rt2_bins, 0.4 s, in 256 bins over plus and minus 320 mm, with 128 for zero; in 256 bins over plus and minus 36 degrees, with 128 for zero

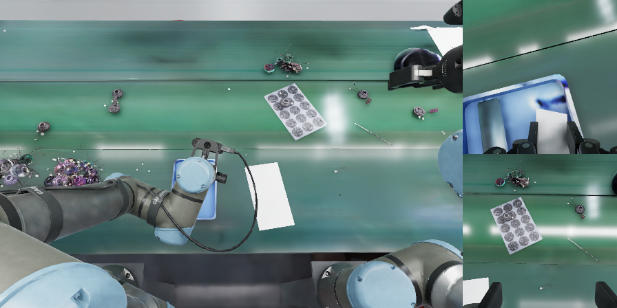R 375 -372 433, 49 1 -87, 2 -100 0, 88. L 344 68 50, 41 -2 -91, -23 -97 -8, 30. Camera -2 2 872, 45 -1 -89, -1 -100 1

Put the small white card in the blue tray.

0 128 128 128 128 128 128 0 119 133 130 115 116 159 195
